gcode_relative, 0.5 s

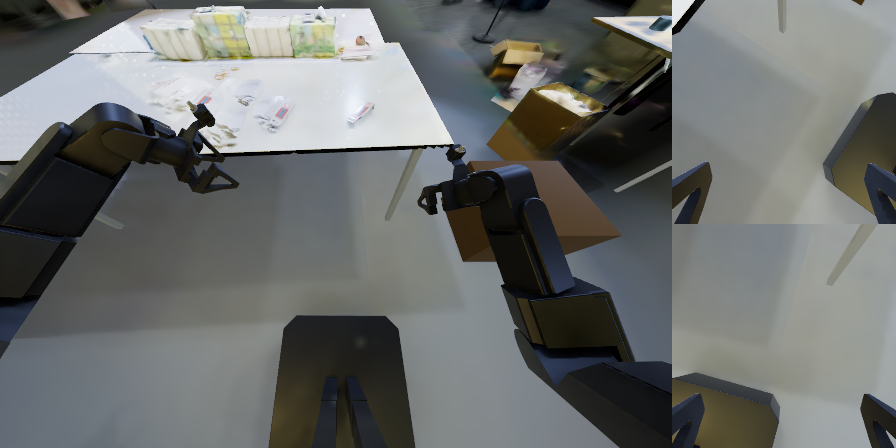R 532 -247 153, 48 13 -87, 26 -96 0, 99. L 550 288 235, 33 -47 -82, -82 -57 -1, 99. Base. Camera 217 25 555, 50 0 -86, 0 -100 0

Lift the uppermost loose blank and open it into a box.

M100 (base) 23.6 6.6 0.0
